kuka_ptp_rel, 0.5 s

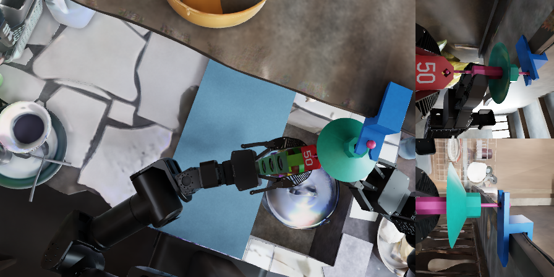R joints -32 -32 11 -137 -72 39 16, 382 24 735, 25 93 25, 97 -25 -1, 22. L joints 6 41 -2 -146 54 9 -18, 366 56 659, 46 -80 38, -87 -50 1, 47. Camera 217 299 1380, 16 -7 -98, 33 -94 12

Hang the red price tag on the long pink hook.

R: GRIP(0.0)
L: PTP_REL {A1 -0.17, A2 -0.42, A3 -0.88, A4 0.54, A5 -0.92, A6 -0.33, A7 -0.27}
L: GRIP(2.7)
